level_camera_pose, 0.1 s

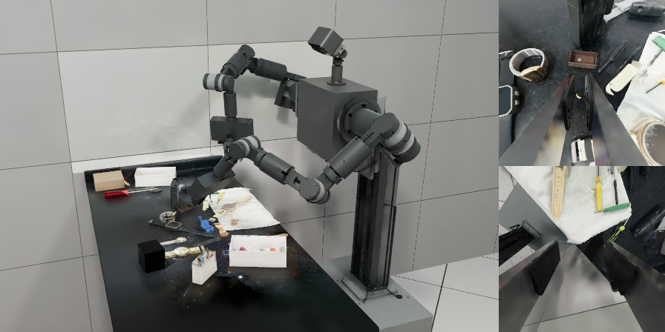R -60 658 1905, 4 99 16, -96 0 27, 50. L -188 760 1711, -49 77 40, 63 0 77, 10. Camera 811, 0 34 94, 100 0 0
R485664726504599516404500527050 L453690678451577540563500577010

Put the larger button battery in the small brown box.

R485665726504599516404500527050 L447689684452577543567501574008
